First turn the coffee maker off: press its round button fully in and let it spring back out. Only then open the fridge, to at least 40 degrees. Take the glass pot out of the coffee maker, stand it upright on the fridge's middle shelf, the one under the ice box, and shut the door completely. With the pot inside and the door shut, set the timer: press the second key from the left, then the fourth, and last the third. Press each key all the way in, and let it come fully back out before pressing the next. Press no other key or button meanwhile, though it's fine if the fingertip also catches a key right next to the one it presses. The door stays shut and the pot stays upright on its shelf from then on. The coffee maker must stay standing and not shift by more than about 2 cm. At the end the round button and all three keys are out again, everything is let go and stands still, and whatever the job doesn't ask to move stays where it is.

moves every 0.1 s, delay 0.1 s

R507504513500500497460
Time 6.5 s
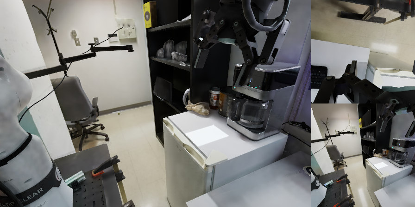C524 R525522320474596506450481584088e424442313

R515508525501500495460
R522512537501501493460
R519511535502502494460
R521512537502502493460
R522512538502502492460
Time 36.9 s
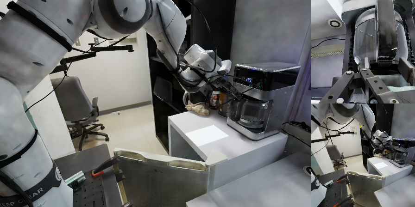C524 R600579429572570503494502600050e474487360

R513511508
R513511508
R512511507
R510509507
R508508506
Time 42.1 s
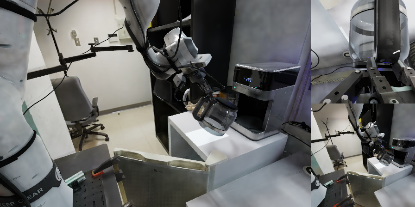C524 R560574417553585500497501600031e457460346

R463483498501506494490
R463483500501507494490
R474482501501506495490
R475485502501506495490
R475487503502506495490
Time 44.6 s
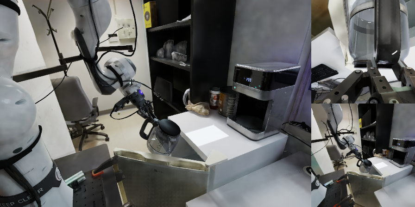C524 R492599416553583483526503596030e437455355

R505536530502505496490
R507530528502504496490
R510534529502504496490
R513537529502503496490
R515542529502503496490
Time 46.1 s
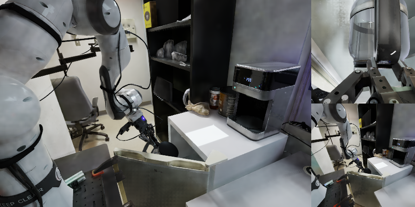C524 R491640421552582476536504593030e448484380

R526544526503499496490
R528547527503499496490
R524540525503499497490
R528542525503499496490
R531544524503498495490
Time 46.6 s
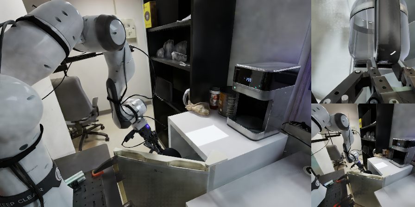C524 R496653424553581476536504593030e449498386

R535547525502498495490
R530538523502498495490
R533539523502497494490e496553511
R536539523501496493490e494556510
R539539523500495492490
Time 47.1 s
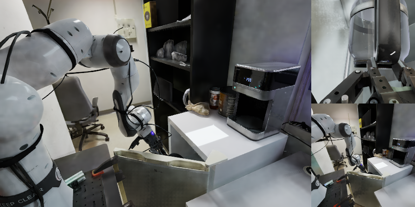C524 R503666425556579476536503593030e451512389

R540538523500495492490
R539534523500495493490
R537529521500496494490
R531522520500496495490
R528517519500497495490
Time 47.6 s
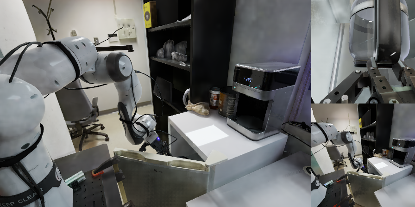C524 R514676428562575477532502595030e450526390

R525513517500497496490
R524510515500498496490
R523509512500498497490
R522508511500498497490
R521508510500499497490
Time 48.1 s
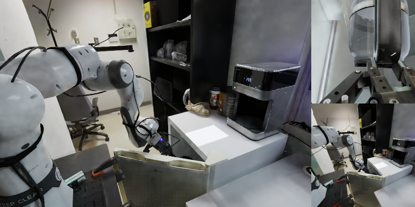C524 R519679431565573479529501596030e451532390

R521508510500499497490
R519508510
R516507509
R514505508
R512504508
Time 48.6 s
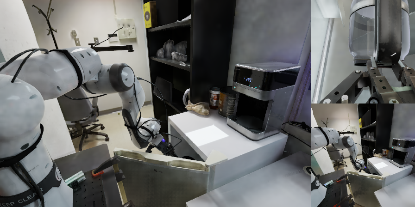C524 R522680432566572480529500596030e451535389

R511504507
R511503507
R510503506
R509503507
R507502507
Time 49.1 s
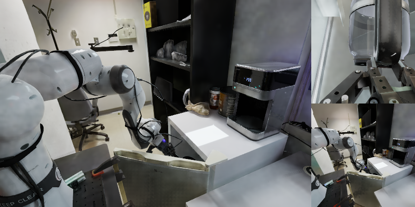C524 R523681432567572479528501596030e451536389

R505500507
R503499506
R501498503
hold
hold
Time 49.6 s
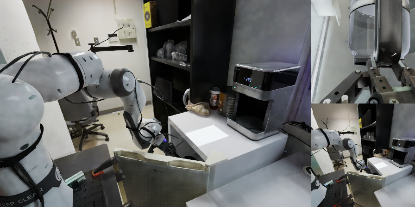C524 R525682434567571480528500596030e452538388

R499499498
R499499498
R499499498
R499499498
R499499498
R499499498
R499499499
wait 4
R508490504500498500490
R516482507500497500490
R524480510500495500490
R528481512500493500490
R529491512500492500490
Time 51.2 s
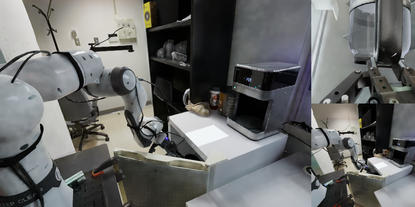C524 R530677435569570481526501596030e453537388

R529500513501490500490
R526509514501489500490
R523515516502489500490
R513521514502491500490
R503525513502494500490
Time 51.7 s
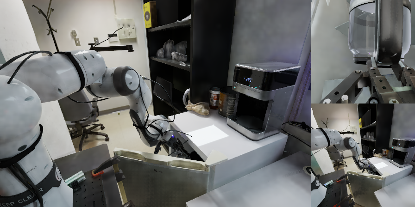C524 R538676436569571484520502598030e456538386

R491527512502496501490
R482528512503499502490
R481529512503500503490
R481533510503501505490
R490534510503499507490
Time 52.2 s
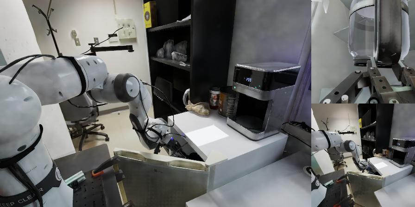C524 R535681438568572485519502598031e456543384

R500534510503497508490
R511530508503495508490
R517527507504494507490
R514523506504495506490
R511520505504494505490
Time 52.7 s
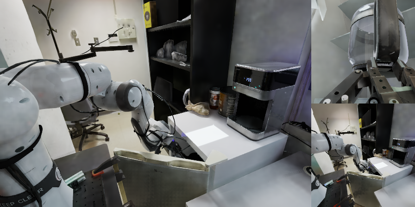C524 R536686440564575487516503599031e458549381

R507518505504494505490
R505516505504493504490
R505514504504494504490
R506513503504494503490
R504513503503495502490
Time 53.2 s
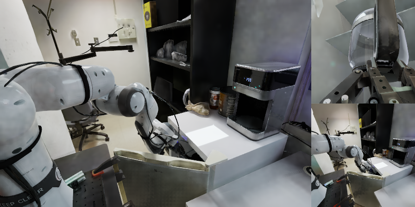C524 R541688439562578490512503599030e461552378

R504512502503495502490
R503512502503495501490
R502512503503496501490
R501512503503496501490
R500511504503496501490
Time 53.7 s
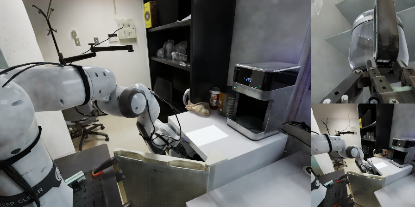C524 R542688438561578491510503599030e462552377

R499511504503496501490
R499511505503497501490
R499511505503497501490
R499510505503497500490
R499508504503497500490
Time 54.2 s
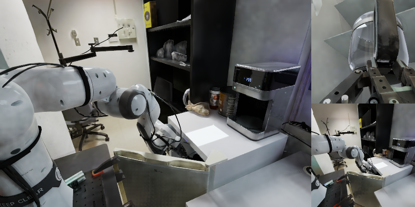C524 R542690438561579492509503600030e462554376

R500504503
R500501502
hold
hold
hold
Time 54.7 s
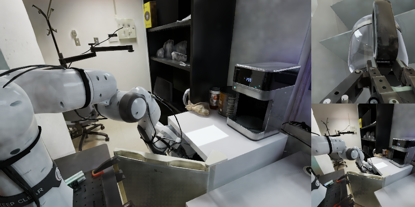C524 R542691439561579496506501600030e462556375

hold
R499500499500501500524
R499500499500501500524
R499500499500501500524
R500500499499500500517
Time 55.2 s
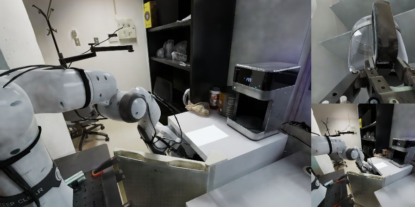C524 R542691439561579496507500600041e462556375

R500499499499500500509
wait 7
R496494499
R493489500
R484479503499499501500
R475471506
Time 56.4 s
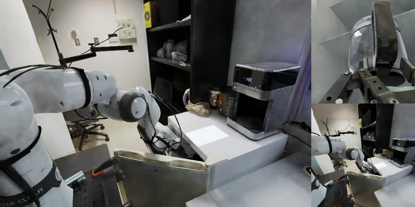C524 R542691439561579496506500600054e462554376

R464460498498496507500
R455453487497494511500
R450445474494491515500
R447439463493490518500
R456451466494492514500
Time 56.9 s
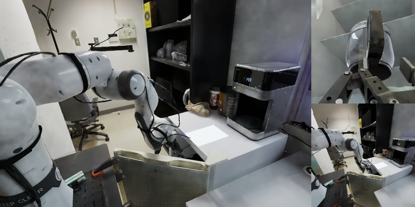C524 R532680441555583499498503600054e462536382

R457449461493491514500
R456447458492489515500
R453444454492486515460
R453438452492485515460
R463450463495489511460
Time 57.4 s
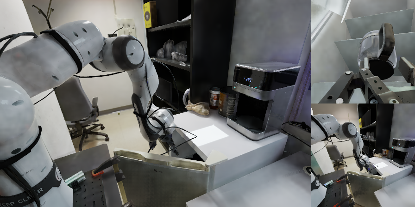C524 R519662428542591497481512597042e464509380

R463450462494489510460
R462449460492487510466
R459447454491484510476
R458442449490484509484
R458438445490484508493
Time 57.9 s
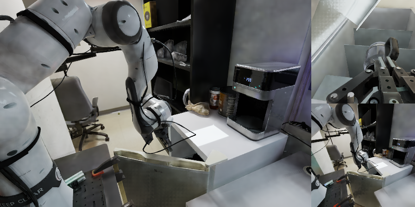C524 R510649417534594495465517592003e464490372

R467451458493489506500
R467449457493489505500
R467451453492488505500
R464450446490486506500
R467459443490487506500
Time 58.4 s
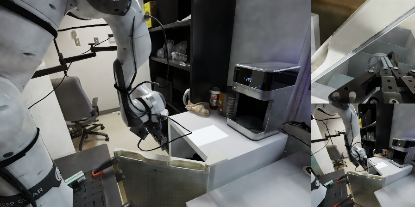C524 R500633402528596492447522582000e461472361

R471470442491487506500
R475480445492489506500
R478491447491488507500
R482499450490487508500
R488500464493490506500
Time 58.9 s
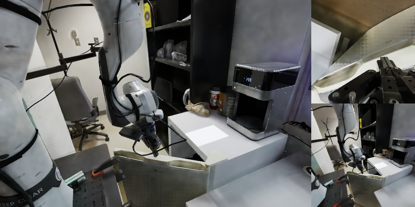C524 R491627382522596485432526569000e457463351

R494513477495492507500
R497525489496494507500
R499529495497495507500
R501531504498496506500
R504530513499497504500
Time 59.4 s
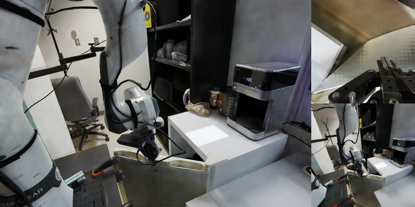C524 R489632374516597480423525559000e461465351

R506522520501498501500
R506516524502499499500
R505510526503501498500
R504506526504503498500
R505503529505506498500
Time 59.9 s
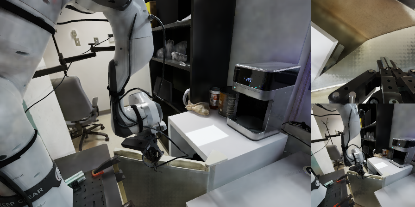C524 R491638378516597480422525557000e465471355

R506503532505509498500
R510502542506511497500
R514502550506513496500
R520503556506514496500
R525503558506514495500
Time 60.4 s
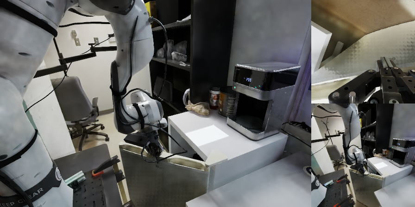C524 R493639388517597483428524565000e465473357

R524503551505513496500
R528503548504513495500
R530504545503514495500
R527505539502514495500
R530505539502514494500
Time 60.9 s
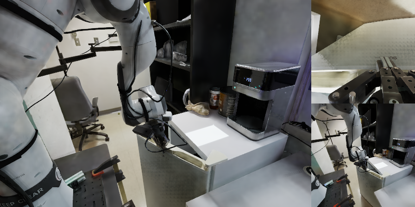C524 R502639404520597486439523576000e466477360

R531505537501515494500
R528505532501514495500
R526505529501513496500
R523505525501511497500
R520505521501510497500
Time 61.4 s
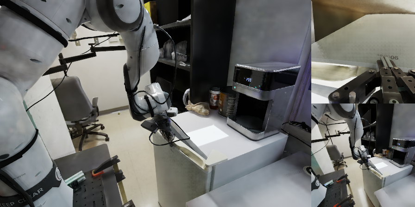C524 R513639414524596485452525584000e468482364

R513504515500508498500
R510504513500507499500
R508504511500507499500
R507503511500506499500
R507502510501506499500
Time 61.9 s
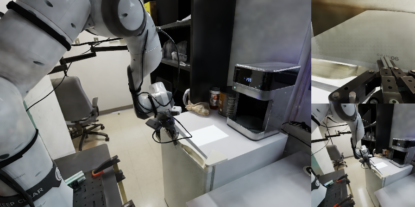C524 R518640417525595484457526587000e469486365

R508502510501505499500
R509501510501505500500
R510501510502504500500
R508501509501504500500
R506501508501503500500
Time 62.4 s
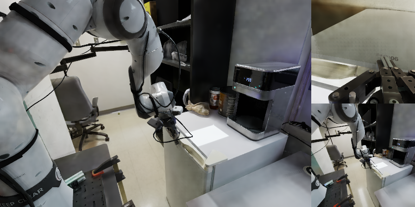C524 R521640419526595484460526588000e469487366

R504501507
R504501507
R504501507
R504500507
R504500506
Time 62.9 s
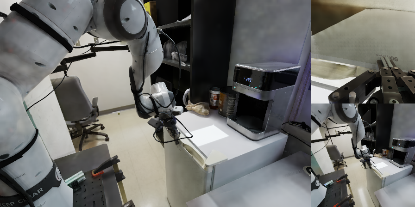C524 R521640419525595484461526588000e470488366

R504500506
R505499505
R505499504
R505498504
R505498503
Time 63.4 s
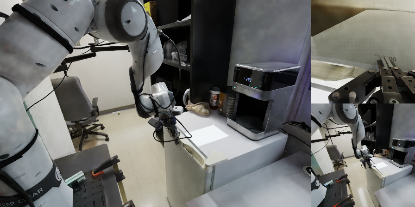C524 R520641420525595483462526589000e470488366

R505498503
R505498503
R505498503
R505498503
R505498503
R505498503
R496493500500500500500
R487488496
R486467495
R485448493
R496433492502499499500
R506426490503497498500
R523427490505495497500
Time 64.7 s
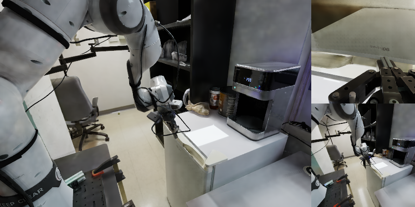C524 R521630424526596486463523590000e468482363

R530434488506494497500
R531442489507494497500
R529448492508493497500
R528451496508493497500
R528451499508492497500
